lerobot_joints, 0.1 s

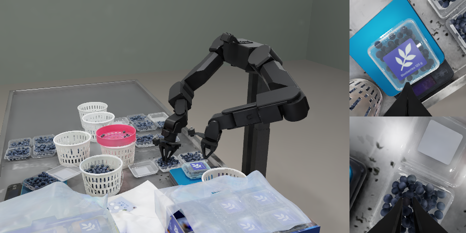R joints -52 -10 84 -57 -59 -40 60, 476 145 50, 27 13 -95, 45 -89 1, 15. L joints 44 -70 -73 107 68 0 -56, 353 327 127, 19 -15 -97, -62 -78 0, 0. Camera 997 1681 858, -33 -88 -34, -94 35 0
{"right_j1.pos": -52.1, "right_j2.pos": -9.8, "right_j3.pos": 83.6, "right_j4.pos": -56.8, "right_j5.pos": -59.2, "right_j6.pos": -40.4, "right_j7.pos": 60.1, "right_grip.pos": 15, "left_j1.pos": 44.3, "left_j2.pos": -70.0, "left_j3.pos": -72.6, "left_j4.pos": 106.8, "left_j5.pos": 67.7, "left_j6.pos": 0.0, "left_j7.pos": -56.1, "left_grip.pos": 0}

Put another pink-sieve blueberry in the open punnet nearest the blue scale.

{"right_j1.pos": -52.1, "right_j2.pos": -10.1, "right_j3.pos": 83.3, "right_j4.pos": -56.8, "right_j5.pos": -59.3, "right_j6.pos": -40.3, "right_j7.pos": 60.0, "right_grip.pos": 22, "left_j1.pos": 44.3, "left_j2.pos": -70.0, "left_j3.pos": -72.6, "left_j4.pos": 106.8, "left_j5.pos": 67.7, "left_j6.pos": 0.0, "left_j7.pos": -56.1, "left_grip.pos": 0}
